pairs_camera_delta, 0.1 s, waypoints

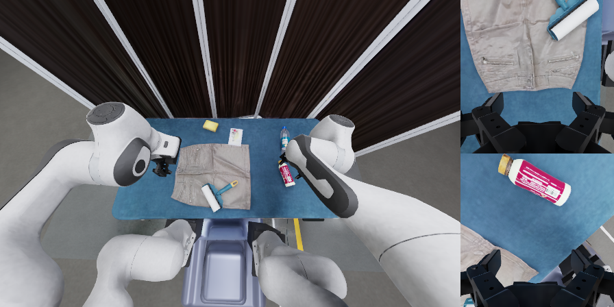R 291 83 665, -11 55 83, 64 67 -36, 85. L -250 35 575, 0 36 93, -9 93 -36, 85. Camera 874, 1 -35 -94

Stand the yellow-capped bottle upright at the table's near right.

R: position x=+17 y=-8 z=+27 rotation rx=-3.0 ry=-4.4 rz=-9.3
